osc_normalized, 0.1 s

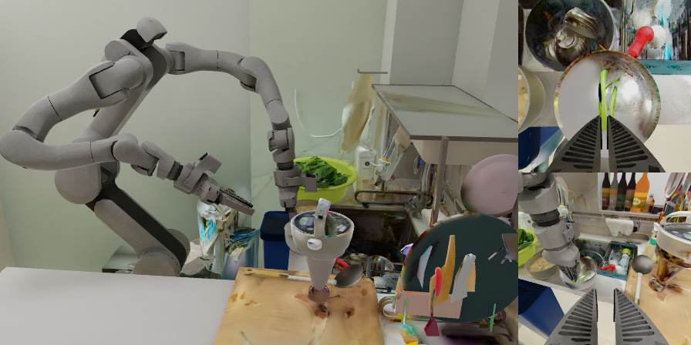R 357 -205 210, 82 22 -53, 26 -97 0, 29. L 500 -40 53, 16 0 -99, -1 -100 0, 9. Camera 519 -1485 796, -10 93 -34, 99 10 0

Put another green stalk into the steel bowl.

[0.000, 0.000, 0.000, 0.000, 0.000, 0.000, 0.50, 0.001, 0.002, -0.015, 0.000, 0.000, 0.000, 0.92]
